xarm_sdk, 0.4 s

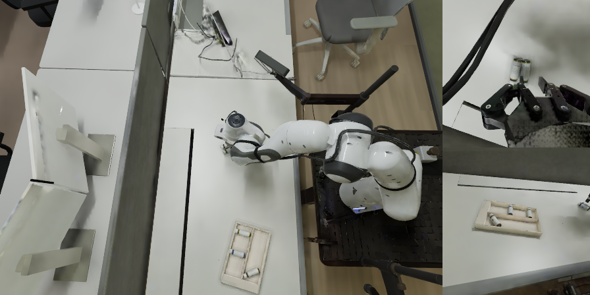R 602 -248 70, 2 2 -100, -50 86 0, 40. Camera 649 151 1325, 0 -30 -95, -100 -1 0
arm.set_servo_cartesian([601.8, -247.7, 70.0, 179.7, 1.3, -149.8])
arm.set_gripper_position(378)

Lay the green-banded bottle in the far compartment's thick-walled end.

arm.set_servo_cartesian([602.8, -252.1, 57.9, 180.0, 0.0, -149.5])
arm.set_gripper_position(376)
